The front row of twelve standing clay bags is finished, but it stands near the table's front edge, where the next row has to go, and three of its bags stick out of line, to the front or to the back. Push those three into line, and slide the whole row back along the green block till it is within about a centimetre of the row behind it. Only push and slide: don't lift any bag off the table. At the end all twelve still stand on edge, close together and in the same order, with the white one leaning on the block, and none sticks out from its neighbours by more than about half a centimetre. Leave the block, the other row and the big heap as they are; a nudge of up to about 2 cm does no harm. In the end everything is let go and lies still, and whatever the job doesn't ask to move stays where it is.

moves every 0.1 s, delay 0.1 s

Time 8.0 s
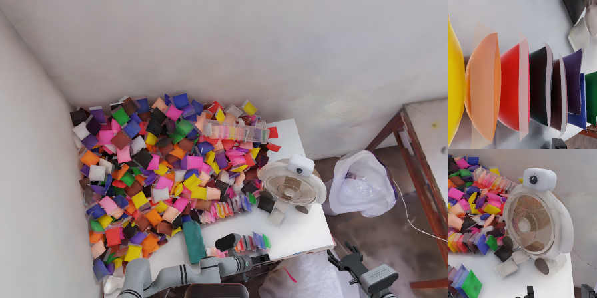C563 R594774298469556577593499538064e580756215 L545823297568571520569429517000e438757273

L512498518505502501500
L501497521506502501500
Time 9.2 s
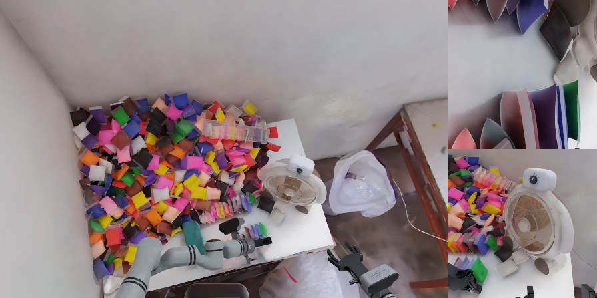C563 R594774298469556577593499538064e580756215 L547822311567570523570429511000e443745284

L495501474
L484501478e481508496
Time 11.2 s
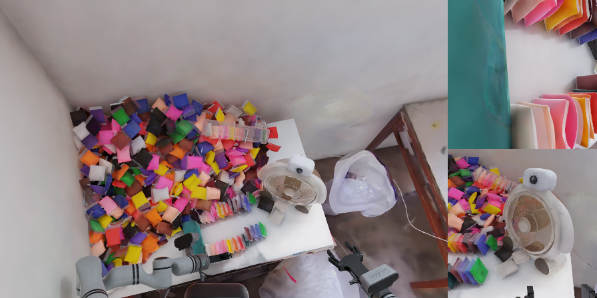C563 R594774298469556577593499538064e580756215 L507822300568570523569429512000e402747272

L497501510
L497501509
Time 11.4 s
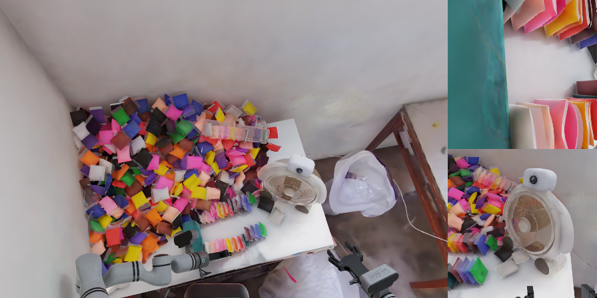C563 R594774298469556577593499538064e580756215 L507822302568570523569429512000e402746274

L497501508
L497501509e500498502
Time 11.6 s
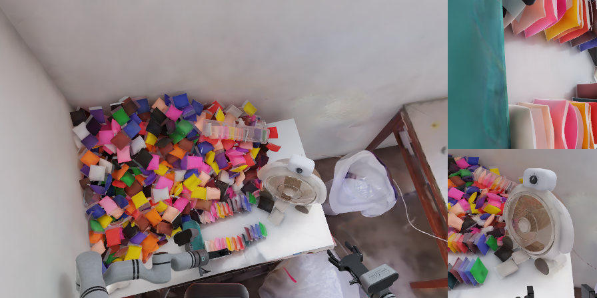C563 R594774298469556577593499538064e580756215 L507822303568570523569429512000e402745275

L497501508
L497501507
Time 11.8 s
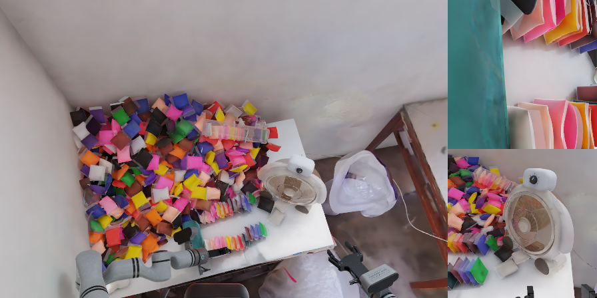C563 R594774298469556577593499538064e580756215 L506822304568570523569429512000e402744276

L498501505
L498501502
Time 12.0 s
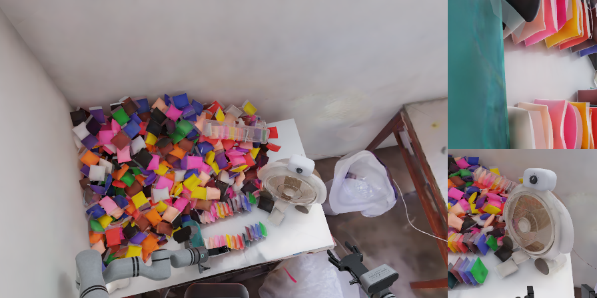C563 R594774298469556577593499538064e580756215 L506822305568570523569429512000e402744276

L498501502
L498501501
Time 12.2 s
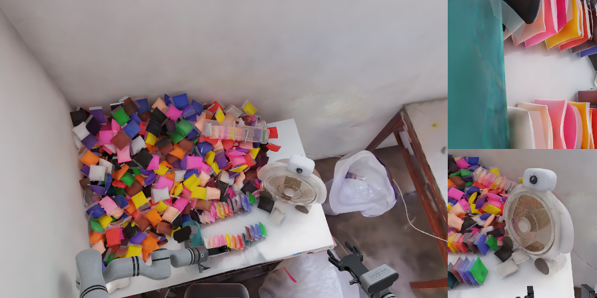C563 R594774298469556577593499538064e580756215 L506822306568570523569429512000e402744276

L498501501
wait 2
L503501486
L506501471
L507500473
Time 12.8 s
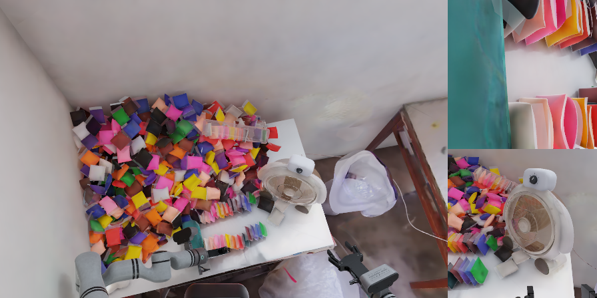C563 R594774298469556577593499538064e580756215 L506822302567570523570430511000e402746273

L515499486
L524499492
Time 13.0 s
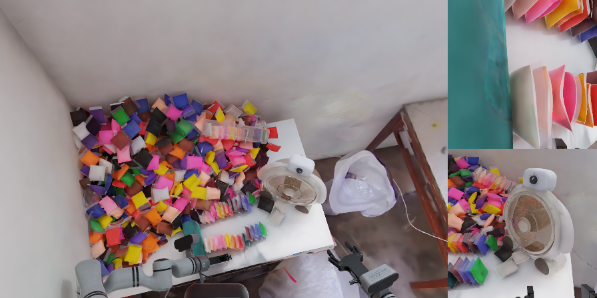C563 R594774298469556577593499538064e580756215 L507823298567571523570430511000e403750270

L535497497
L538497504e534513503
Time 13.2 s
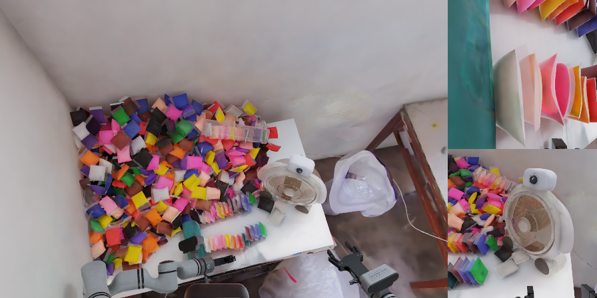C563 R594774298469556577593499538064e580756215 L512823297567571523570430512000e407753269

L538496506e534510505
L532497507
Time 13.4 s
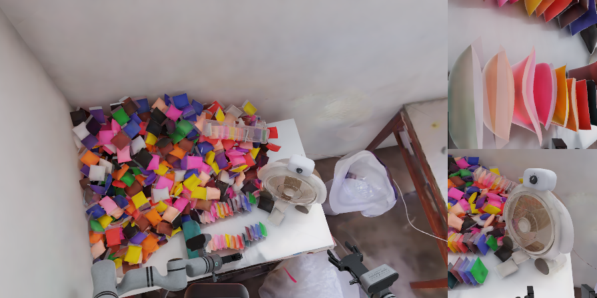C563 R594774298469556577593499538064e580756215 L519823299567571524570430511000e413755270

L527497513
L515496517
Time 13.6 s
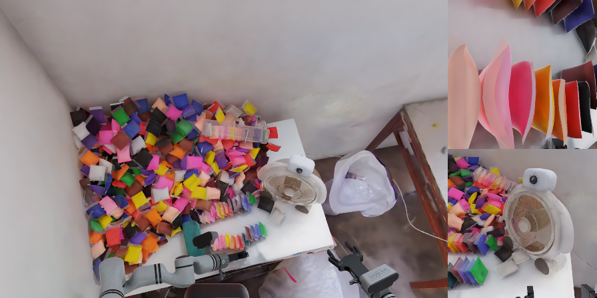C563 R594774298469556577593499538064e580756215 L524823302567571524570430512000e418755273

L505496518
L497498522
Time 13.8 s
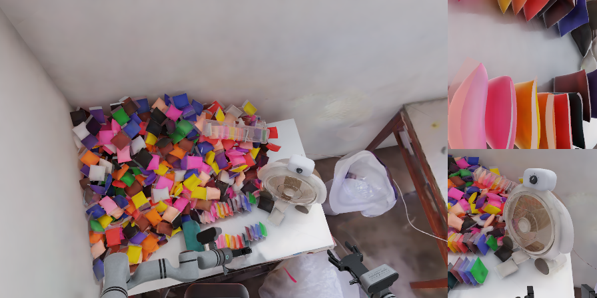C563 R594774298469556577593499538064e580756215 L527823305567570523570429512000e421753276

L496498523
L496498522
